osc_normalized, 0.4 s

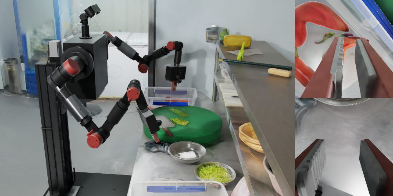R 409 -330 144, 31 14 -94, 42 -91 0, 29. L 470 348 162, -10 -9 -99, -70 -71 13, 9. Camera 527 -1774 875, -10 93 -34, 99 11 0

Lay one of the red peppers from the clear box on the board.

[0.000, 0.000, 0.000, 0.000, 0.000, 0.000, 0.19, 0.000, 0.000, 0.000, 0.000, 0.000, 0.000, 0.89]
